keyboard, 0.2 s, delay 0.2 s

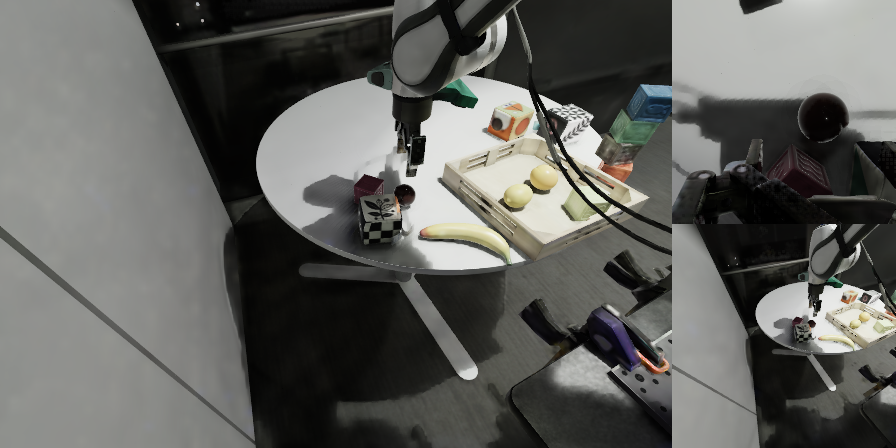R 123 424 598, 0 100 0, 7 0 -100, 86. Camera 527, -5 71 71, 100 7 0

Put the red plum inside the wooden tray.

> f16 s7 q5
